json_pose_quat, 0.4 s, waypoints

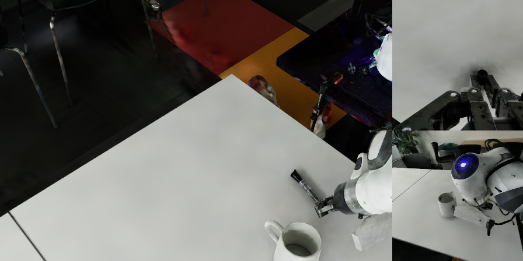R 473 110 18, -12 -49 -87, 97 -24 0, 15. Camera 1177 410 1078, -45 -49 -75, -73 68 0
{"arm": {"position": [0.473, 0.110, 0.018], "rotation": [0.159, 0.759, 0.597, -0.205], "gripper": 0.015}}

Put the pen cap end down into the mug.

{"arm": {"position": [0.487, 0.118, 0.081], "rotation": [0.149, 0.764, 0.598, -0.190], "gripper": 0.000}}
